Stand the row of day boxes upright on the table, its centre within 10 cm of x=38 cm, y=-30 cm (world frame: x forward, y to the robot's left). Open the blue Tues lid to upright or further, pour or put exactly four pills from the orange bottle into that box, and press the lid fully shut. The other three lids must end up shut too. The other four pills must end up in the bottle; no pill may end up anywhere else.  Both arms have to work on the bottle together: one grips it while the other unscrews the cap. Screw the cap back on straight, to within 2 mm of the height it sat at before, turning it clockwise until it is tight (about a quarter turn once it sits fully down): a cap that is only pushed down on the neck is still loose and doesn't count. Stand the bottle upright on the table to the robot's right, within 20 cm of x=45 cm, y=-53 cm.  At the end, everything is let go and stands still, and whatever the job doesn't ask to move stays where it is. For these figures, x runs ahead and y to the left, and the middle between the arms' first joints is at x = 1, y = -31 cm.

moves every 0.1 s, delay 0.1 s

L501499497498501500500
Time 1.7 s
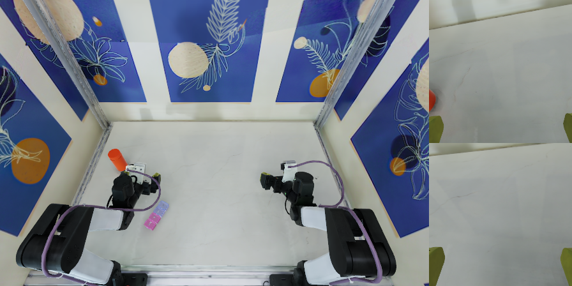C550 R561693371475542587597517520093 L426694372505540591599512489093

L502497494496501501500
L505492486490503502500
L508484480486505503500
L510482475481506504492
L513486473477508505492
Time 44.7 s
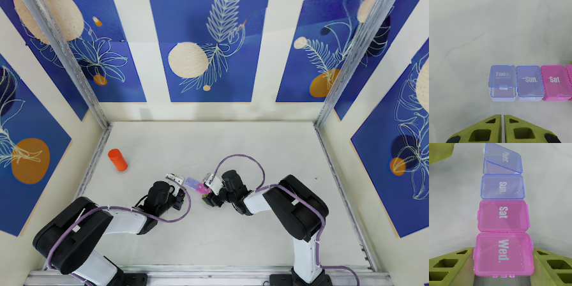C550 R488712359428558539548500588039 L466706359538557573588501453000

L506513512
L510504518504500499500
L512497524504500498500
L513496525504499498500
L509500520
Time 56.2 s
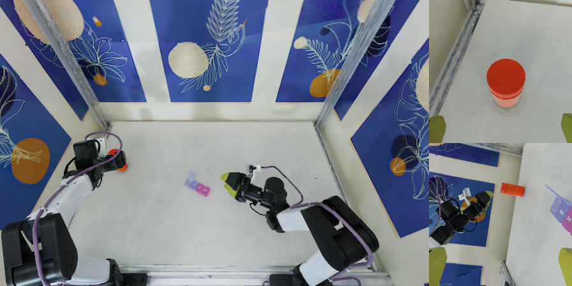C550 R507674351412504548512598513089 L391677379480566573597504523089

R510457498501504515500 L505501497499502497500
R509461498504503511500 L505501497499502497500
R509464497505503509500 L504501497499502497500
R509468496506502507500 L504501497499502497500
R508470496505502507500 L504501497499502497500
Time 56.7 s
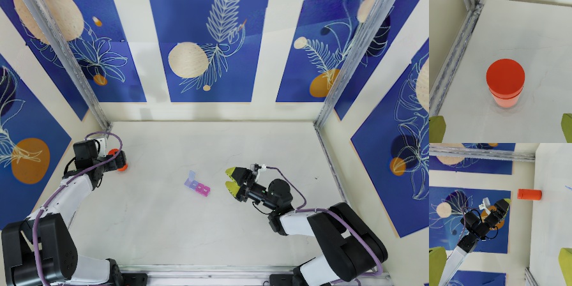C550 R509668351414497551502600508089 L391677379480566573597504523089

R508472497505502506500 L505501497499502497500
R506476496505501505500 L505501497499502497500
R505479497506501503500 L504501497499502498500
R504482497506501503500 L503501497
R503483497506501502500 L503501497
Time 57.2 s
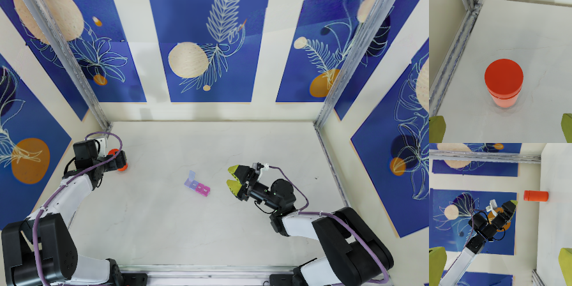C550 R510665351415495552498600507089 L392677379481566573597503523089

R503483497506501502500 L503501497
R503483497506501502500 L503501497
R503483497506501502500 L503501497
R503483497506501502500 L502500497
R503486497505501502500 L502500497
R502492498503501501500 L501499498
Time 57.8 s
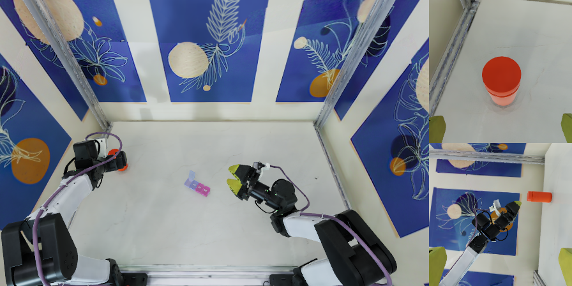C550 R511661350415491552497599511089 L392678378483567572598502522089

R501497499 L501498499
R501497500 L500498499
R501497500 L500498499
R500498499 L500498499
R500498500 L500497499
R500498500 L500498499
R500498499 L500498499
R500498499 L500497499
R500498499 L500497499
R500498499 L500498499
R500498499 L500497500
R500498499 L500497500
L500497499
L500497500
L500497500
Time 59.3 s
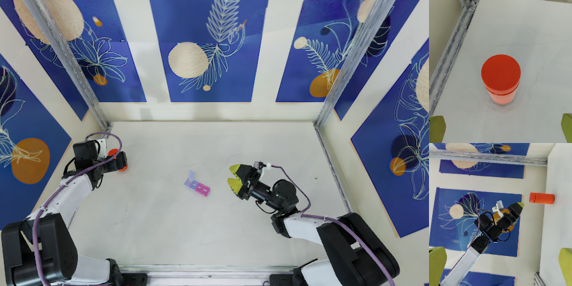C550 R511661350415491553497599511089 L392678378483567572598502521089

L499501504
L497504509
L494513521
L492518529
L492513528
L493507527505499501500
L493500527507499501500
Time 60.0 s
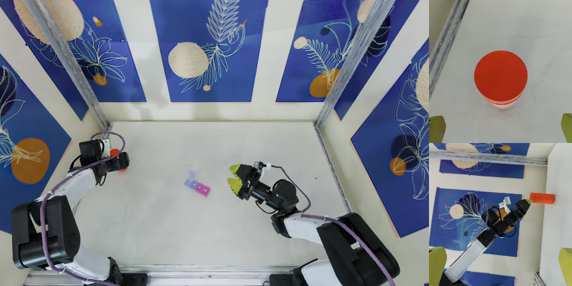C550 R511661350415491553497599511089 L391687383484572568598502521089

L493500527507499501500
L495499521506499501500
L496500518505499501492
L496499517505499501492
L496499518505499501500
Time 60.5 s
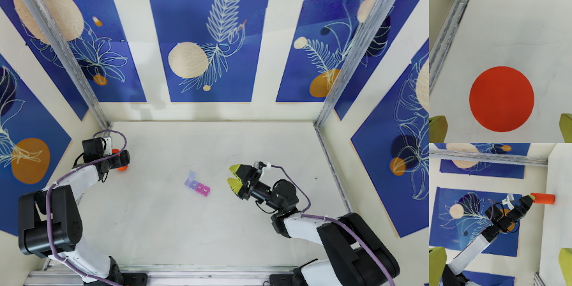C550 R511661350415491553497599512089 L390689389484570569598502521082

L496501517505499501500
L496501515505499501500
L496500515505499501500
L497500516505499501500
L497497514505499501500
